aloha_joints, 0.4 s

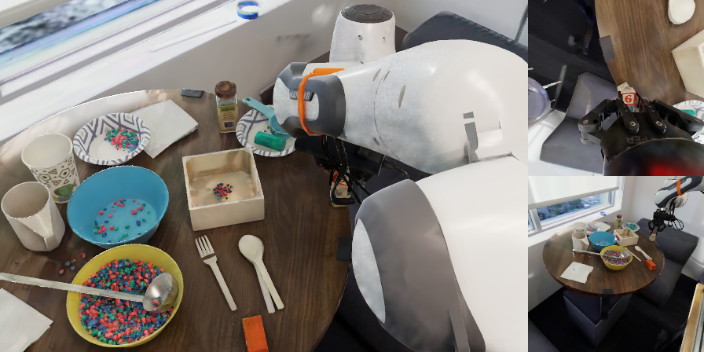R joints -12 22 -20 -107 10 128 27, 548 -321 55, 1 0 -100, 90 44 1, 30. Camera 130 184 787, 53 -41 -74, -63 -78 -2
[-0.216, 0.383, -0.345, -1.860, 0.171, 2.236, 0.467, 0.35]

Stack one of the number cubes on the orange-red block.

[-0.204, 0.343, -0.354, -1.869, 0.150, 2.205, 0.479, 0.00]
